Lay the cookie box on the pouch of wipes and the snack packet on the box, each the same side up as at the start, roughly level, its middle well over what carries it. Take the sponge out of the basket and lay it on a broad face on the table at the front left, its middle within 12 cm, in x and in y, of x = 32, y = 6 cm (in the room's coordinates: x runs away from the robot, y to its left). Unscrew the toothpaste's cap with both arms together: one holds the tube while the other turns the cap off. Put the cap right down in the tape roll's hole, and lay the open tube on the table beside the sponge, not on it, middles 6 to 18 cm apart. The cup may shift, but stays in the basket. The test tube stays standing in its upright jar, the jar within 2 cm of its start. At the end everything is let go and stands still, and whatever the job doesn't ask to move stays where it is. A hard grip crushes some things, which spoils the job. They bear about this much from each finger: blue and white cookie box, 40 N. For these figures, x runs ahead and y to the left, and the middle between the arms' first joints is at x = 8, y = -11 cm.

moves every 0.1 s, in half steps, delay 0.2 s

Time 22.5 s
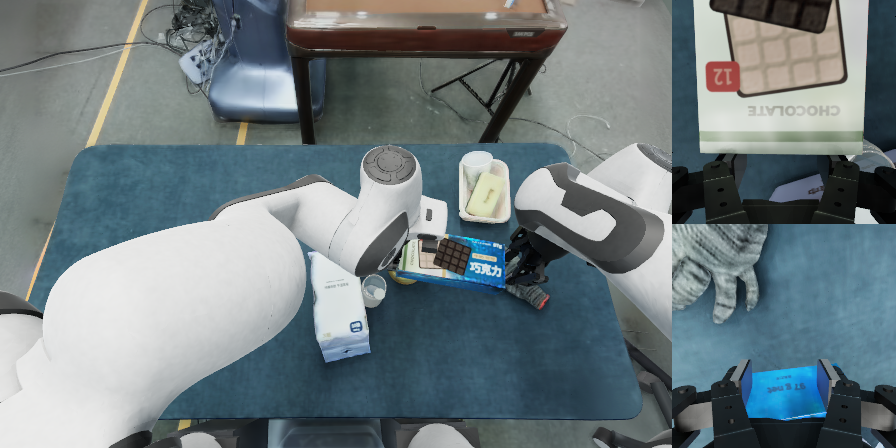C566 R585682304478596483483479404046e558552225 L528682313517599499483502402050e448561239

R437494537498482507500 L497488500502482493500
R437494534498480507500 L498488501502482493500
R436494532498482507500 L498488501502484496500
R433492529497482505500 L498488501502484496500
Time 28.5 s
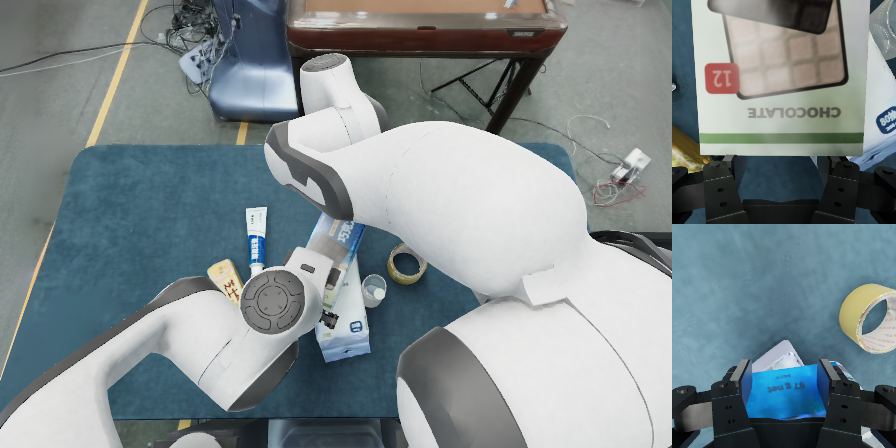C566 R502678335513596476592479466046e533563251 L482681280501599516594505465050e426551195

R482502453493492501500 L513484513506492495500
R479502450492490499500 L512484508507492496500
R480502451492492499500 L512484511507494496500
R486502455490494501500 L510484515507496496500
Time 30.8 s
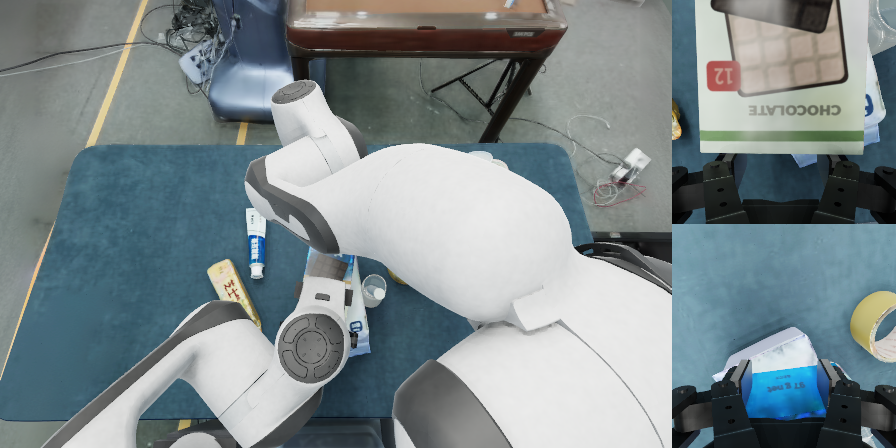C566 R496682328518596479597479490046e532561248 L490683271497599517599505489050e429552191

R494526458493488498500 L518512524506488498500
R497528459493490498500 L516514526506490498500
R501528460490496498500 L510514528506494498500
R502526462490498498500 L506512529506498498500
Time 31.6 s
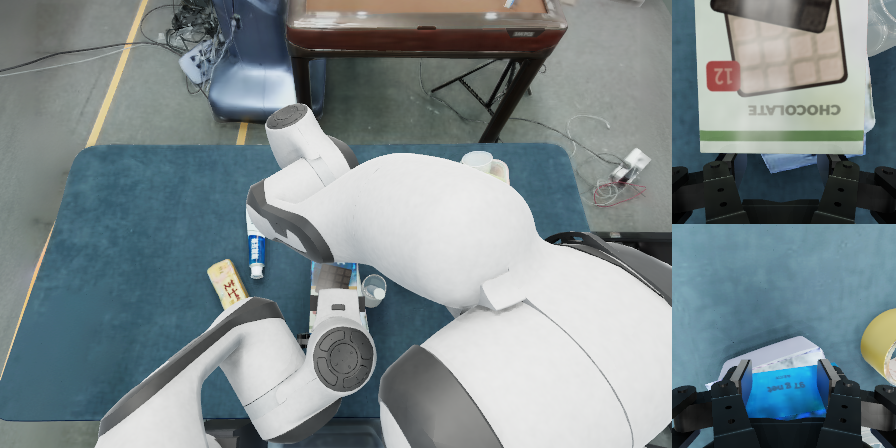C566 R495691327520596481598479499046e530563251 L495691269495598517600505499050e436551200

R501504510493500498500 L499500483
R499502524 L497500471
R499480540 L498486478497492500500
R502460543 L495472491496486498500
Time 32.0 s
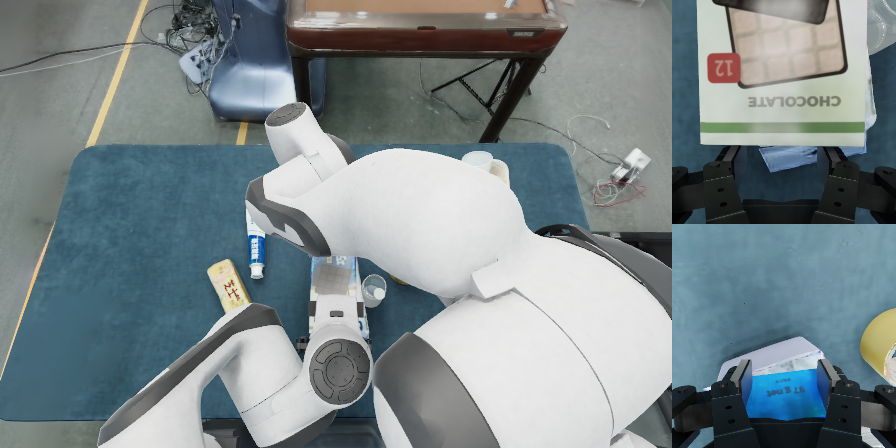C566 R495692329521595479598478500046e530565254 L495691266496598519600504499050e435552197

R526458538504502505532 L494460499495484497500
R551470530506504508532 L496462495493482498500
R562482521508504509529 L495466494493484498500
R558486514510502509519 L494464499493482498500
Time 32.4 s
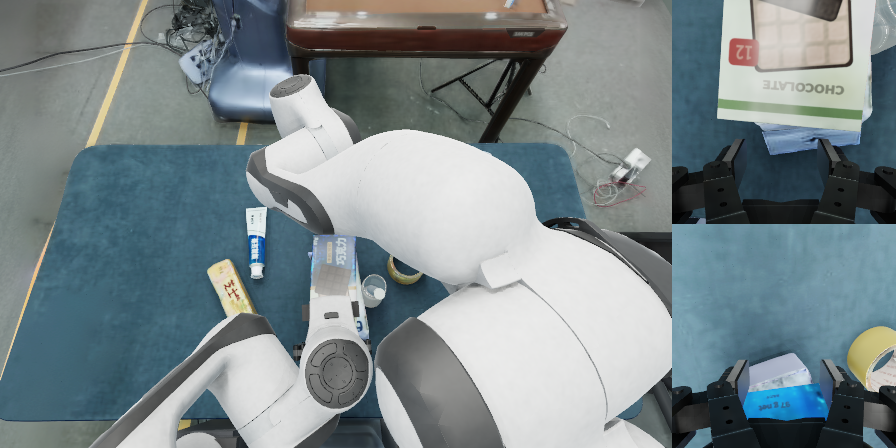C566 R501685338519596481598481497059e532565254 L494685265496599515599502511050e431552191

R556492508512502511510 L489464499492482496500
R568496503513504513500 L489462499493482498500
R545498504509502508500 L494476499496490498500
R539496504509502508500 L482486510496490498522
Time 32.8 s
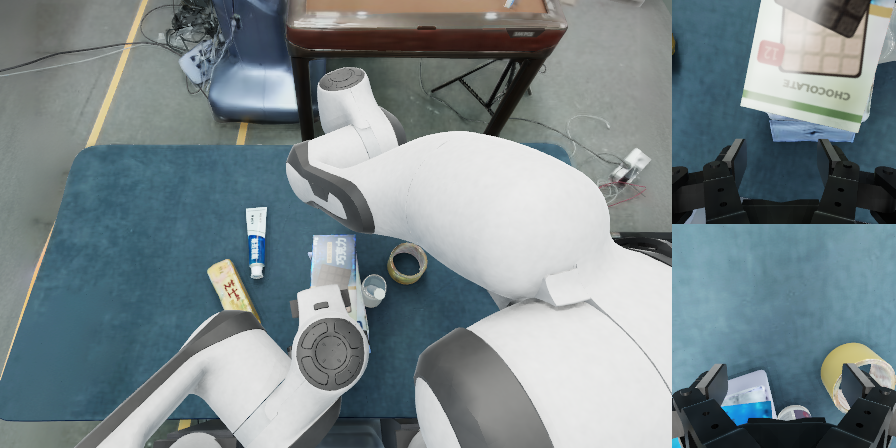C566 R515683341511599488599488493078e538561250 L492677265497599510597501524050e427553186

R545494507510504509500 L468490524495486497522
R573492510513504513500 L456484534494486499518
R549494503508502506500 L474488519497492500509
R534498503508502506500 L475494520497496500500
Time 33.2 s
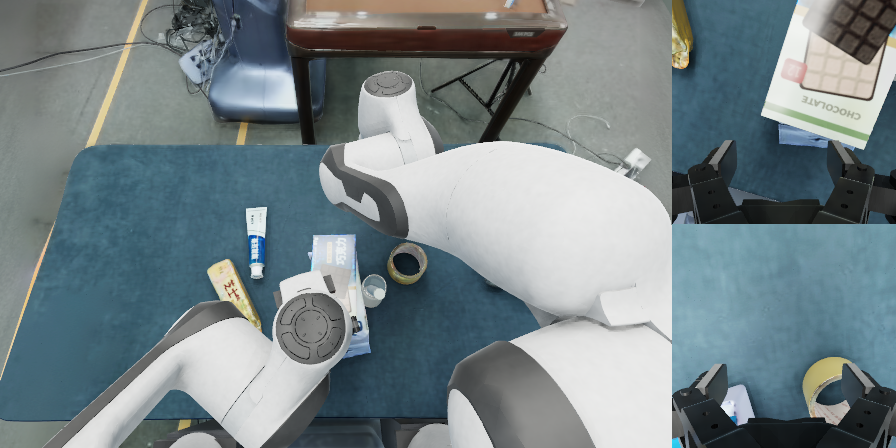C566 R524682342506600494599494490078e541559246 L488675269498600507595500532067e426553184

R542496507510502509500 L463500531497494500500
R576492510513504513500 L448502544497492500500
R551494502508502509500 L468502527
R532496504509502508500 L474500525500496500500
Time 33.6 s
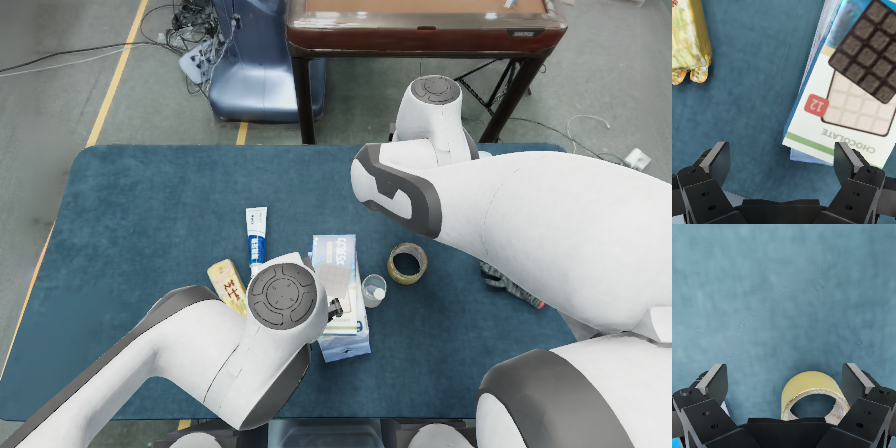C566 R538681344499600502599502487078e545557243 L479674276498600504593500538072e426553184

R542496509510502509500 L464500532499494498500
R575494508512504511500 L449502545497492500500
R551494505508502506500 L469502528
R532494507509502508500 L476502525498498501500
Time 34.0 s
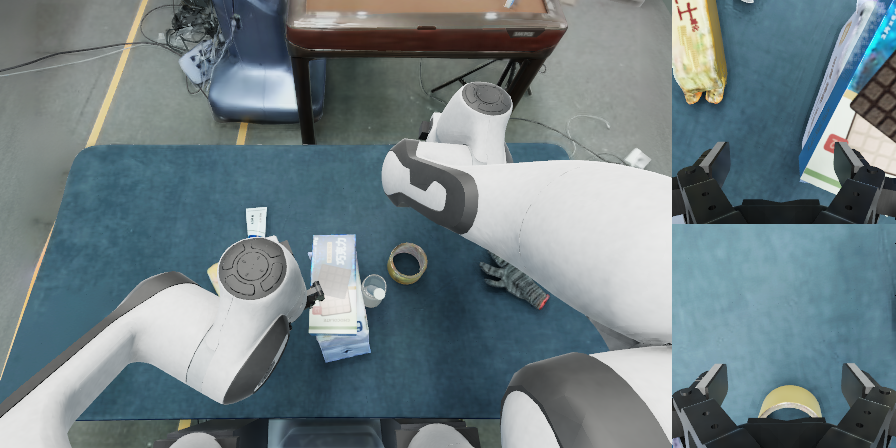C566 R550680346492599509598509485078e549556241 L471674282499600503591500542072e427553187

R540494508510502509500 L465502529499494498500
R575494508513504513500 L446506542497492500500
R549494503509502508500 L466506528
R535496507509500508500 L474510519498498501500
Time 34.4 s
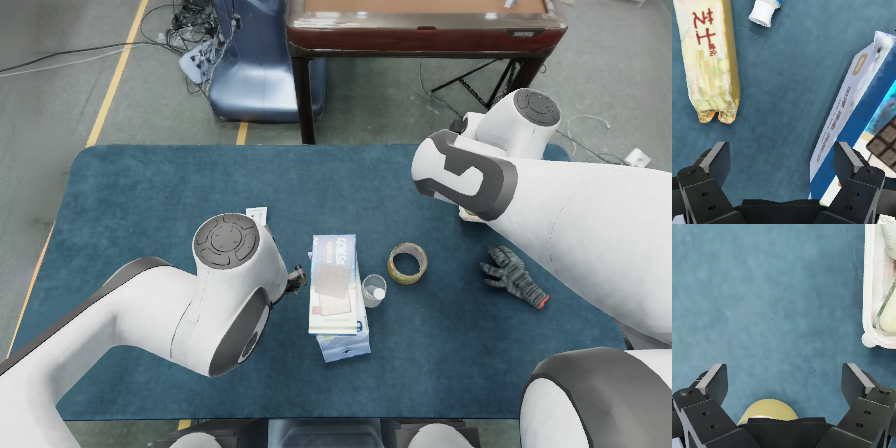C566 R561679347487598516597516483078e551556240 L464675288499600502589500546072e428552191

R543496511510502509500 L463518518499496498500
R573496512512504511500 L444524526
R548498507508502506500 L464518519
R533504512508502506500 L472520510498498501500
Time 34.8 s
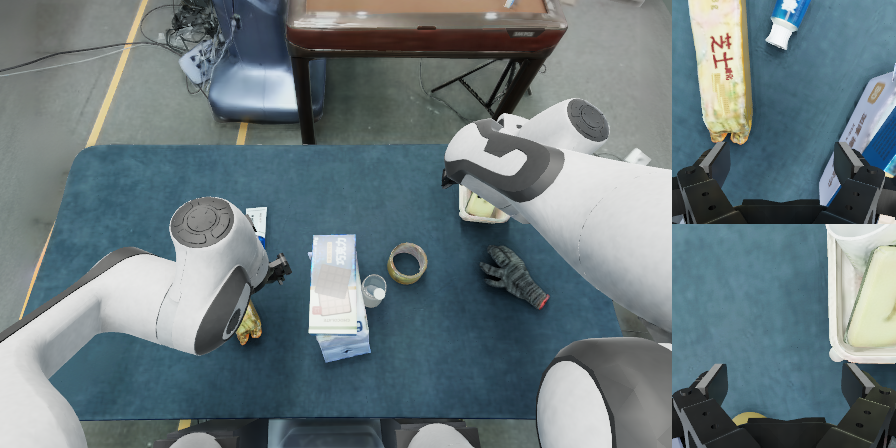C566 R573678349481595523596523483078e554556241 L456678293500600500588500548072e429551196

R544508515509502508500 L464528507
R574514517510502509500 L446540511
R547508510505502506500 L466526510
R527514514504500505500 L475522505
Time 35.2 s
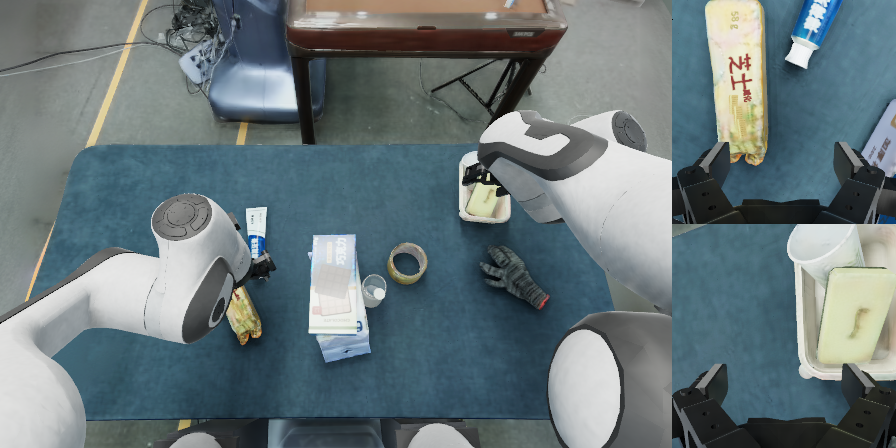C566 R581680351478593529594528482078e557557243 L449683294500600500587500549072e429551201

R527524517504500502500 L473524502
R545532517505502503500 L464532501
R537524513 L473528502
R513506510 L486514502
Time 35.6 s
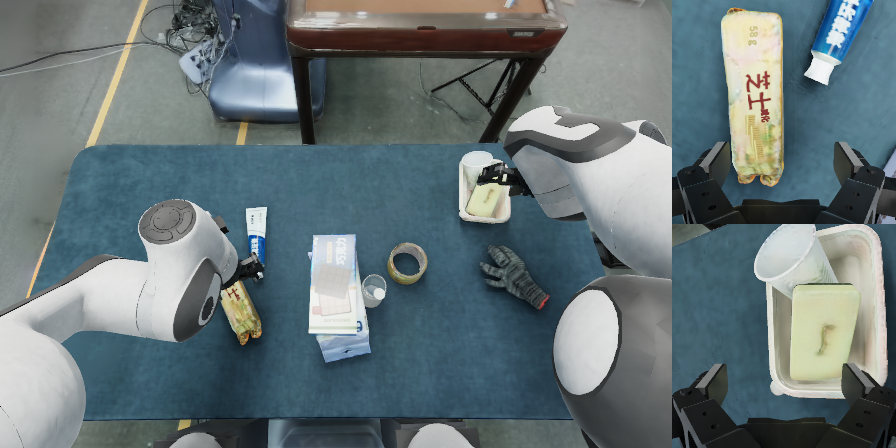C566 R592685353476592532593531482078e561560248 L442689295500600500587500549072e428550207

R508508509 L487510500
R511514507 L486510502
R512516508 L486512502
R506510508 L490512501
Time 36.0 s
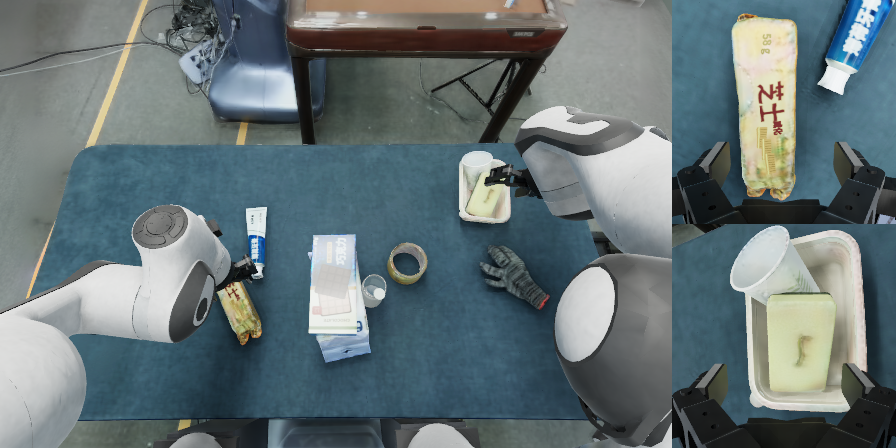C566 R595688354475591532593532482078e563563252 L439692295500600500587500549072e428550210

R505508506 L490510501
R507510505 L490508501
R509510508 L488508502
R505506506 L491508502
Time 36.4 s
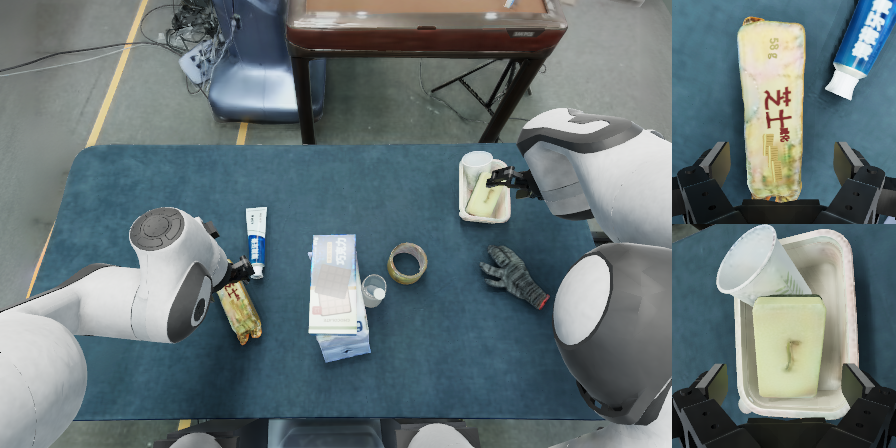C566 R596690355475591532593532482078e564564254 L438693295500600500587500549072e428550212

R501502504 L496506501
hold
hold
hold
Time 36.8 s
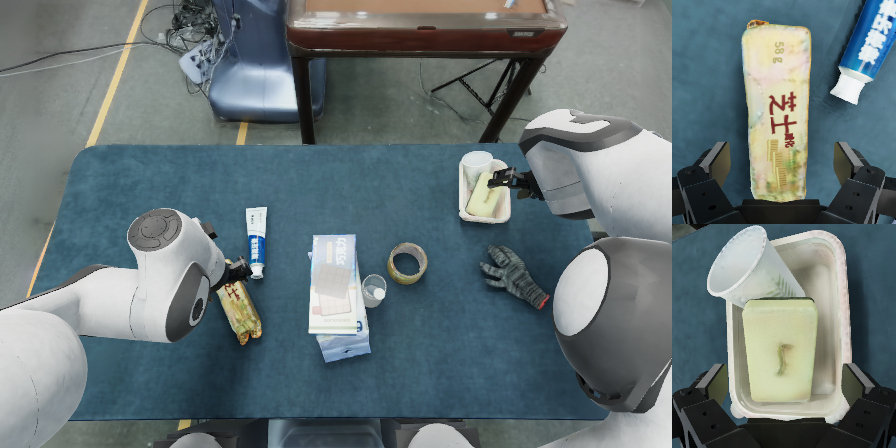C566 R598691355475591532593532482078e565565255 L437694295500600500587500549072e428551214

hold
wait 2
L499520498
L499540498
L497564497
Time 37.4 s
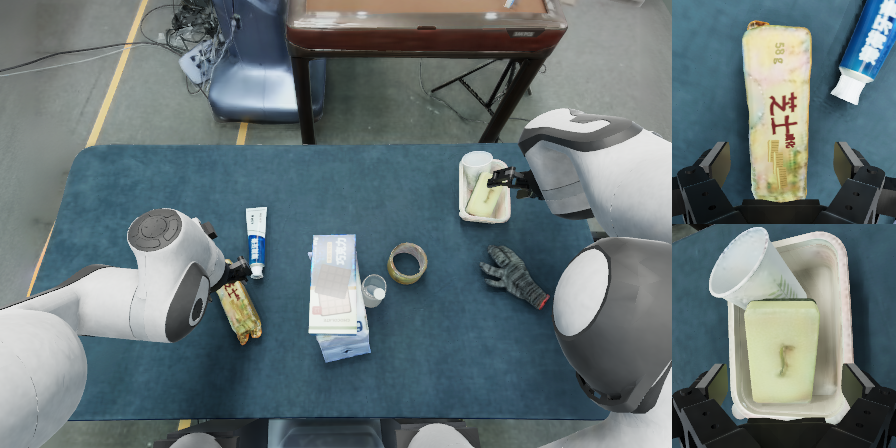C566 R597691356475591533593532482078e565565255 L436695295500600500587500549072e427551217

L497570500
L498540501
L500526503
L500524503
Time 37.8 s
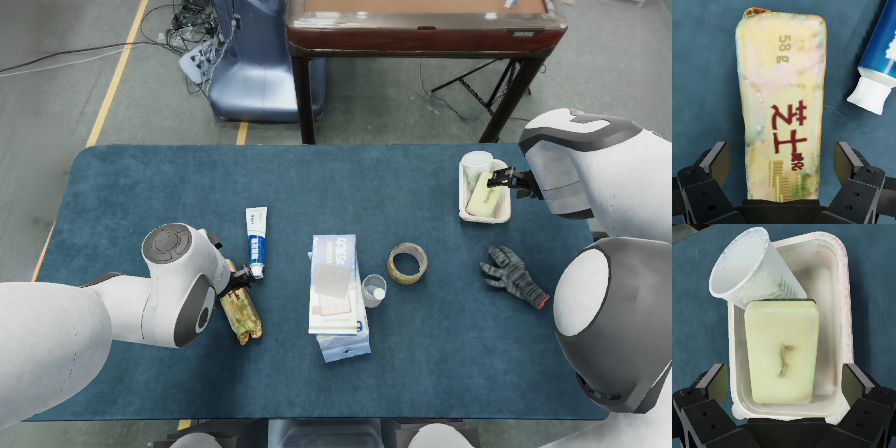C566 R597691356475591533593532482078e565565255 L436708294500600500587500549072e427553229

L499528498
L500518500
L501498504500498500460
L501496502500498500460
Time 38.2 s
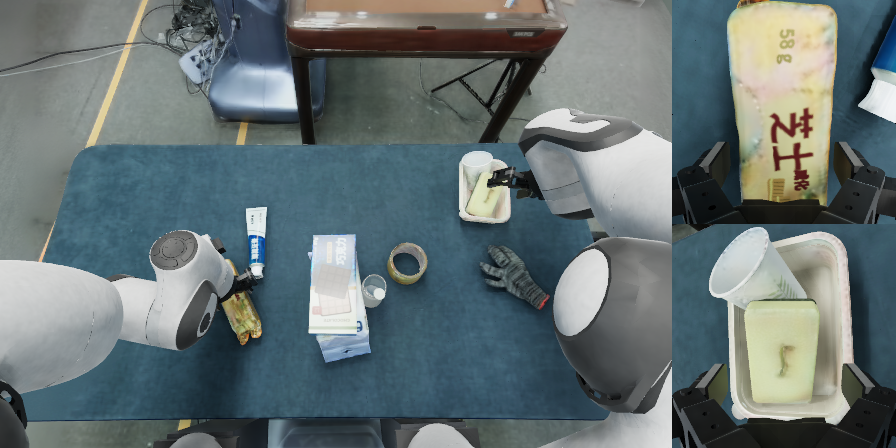C566 R597691356475591533593532482078e565565255 L436712294500600500587500549072e426555235

L502498499500500500460
L502498499500500500460
L502500499500500500460
L502500499500500500460
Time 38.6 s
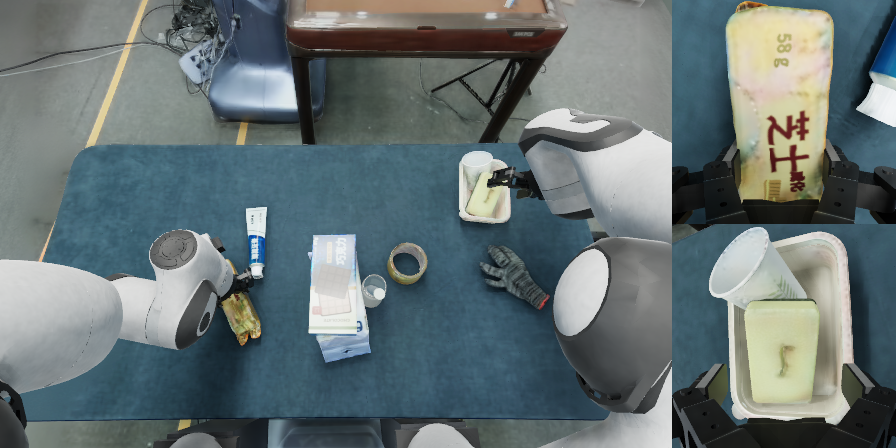C566 R597691356475591533593532482078e565565255 L436712295500600500587500549049e426555235

L502476499500500500460
L502452499
L504418499
L506406498
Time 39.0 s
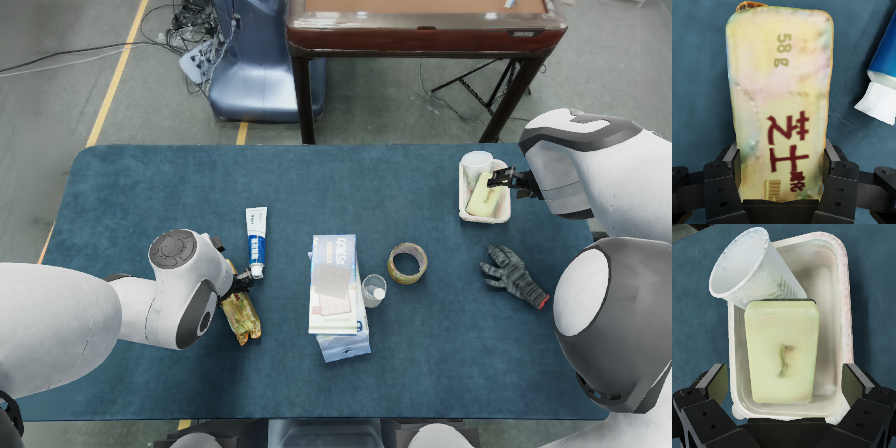C566 R597691356475591533593532482078e565565255 L436709295500600500587500549049e426554231

L517400499
L526402499
L533406502
L535410502
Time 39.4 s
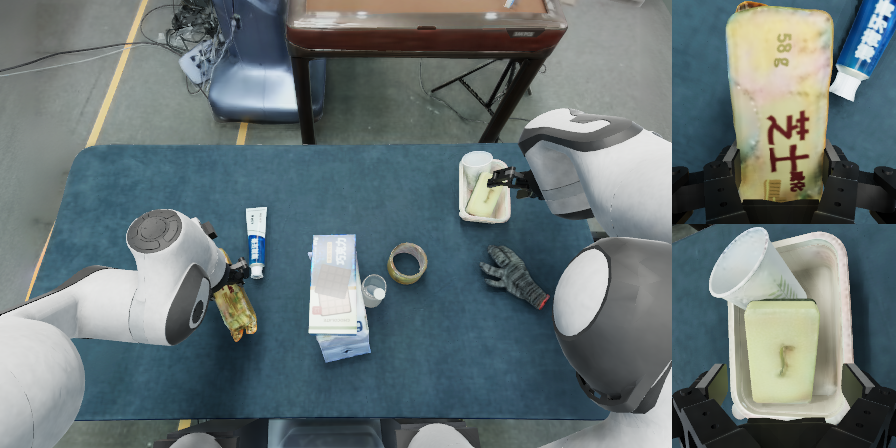C566 R597691356475591533593532482078e565565255 L439687295500600501587500549049e428551207

L530428501
L524442501
L511472501
L504492499
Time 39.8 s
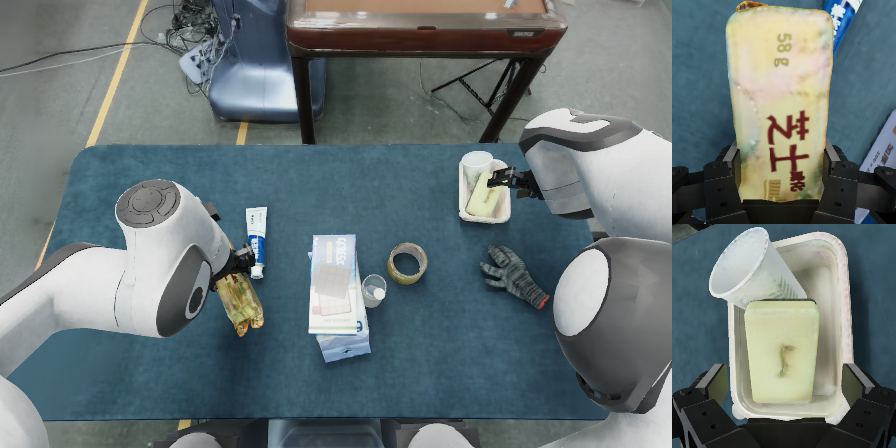C566 R597691356475591533593532482078e565565255 L445673295500600500587500549049e428551194

hold
hold
hold
hold
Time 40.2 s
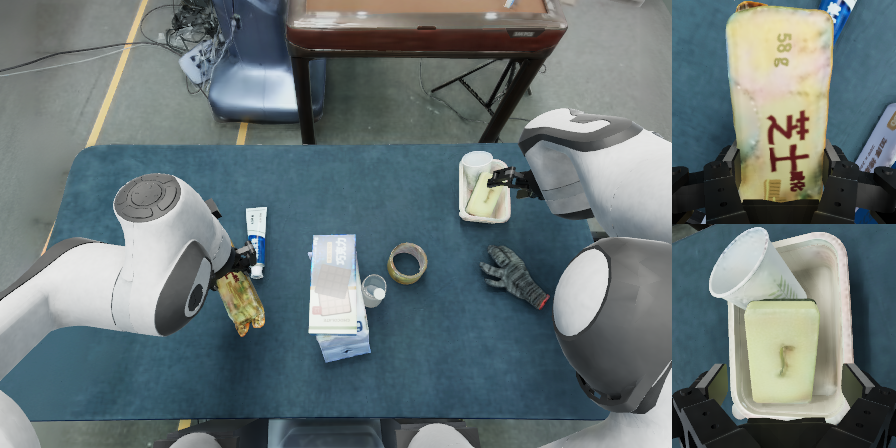C566 R597691356475591533593532482078e565565255 L446671295500600500587500549049e429552192

hold
L525494502
L551490505
L571490504500506500490
L569494505500508500490
L564496504500508500490
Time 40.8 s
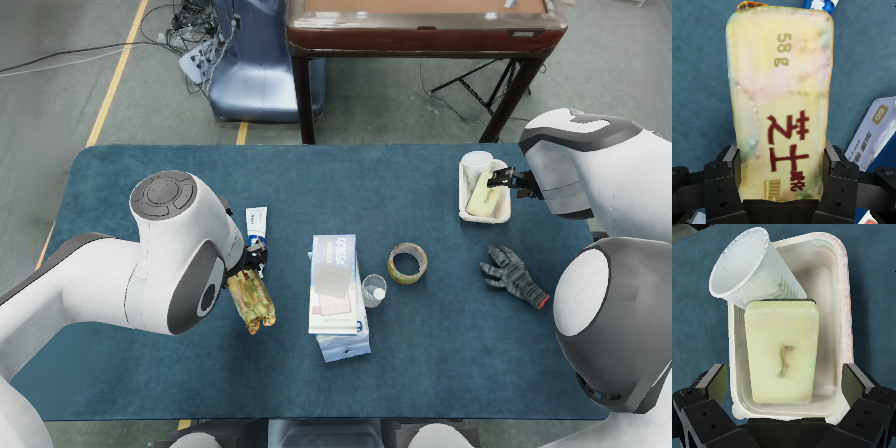C566 R597691356475591533593532482078e565565255 L455669296500600501588500547049e429551194

L568498506498512501490
L569500505498514501490
L569500505500514500490
L538500505500508500490
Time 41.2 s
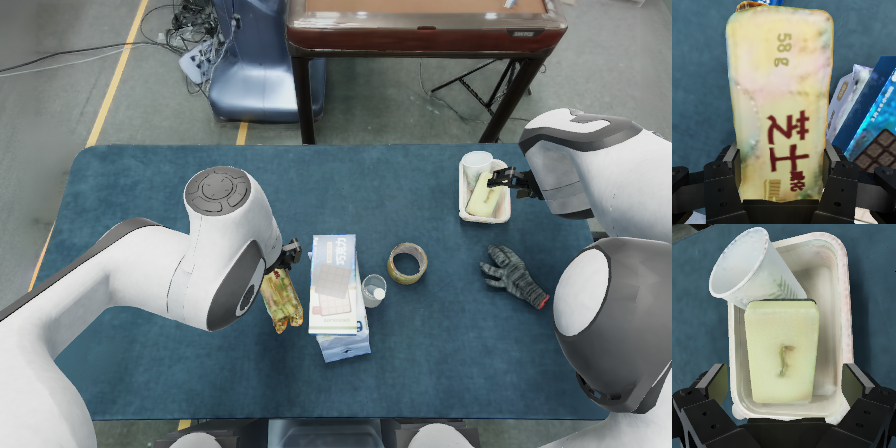C566 R597691356475591533593532482078e565565255 L467669297500600500591500540049e430551197

L539500504500510500490
L552502506498516501490
L575502505500518500490
L544502505500510500490
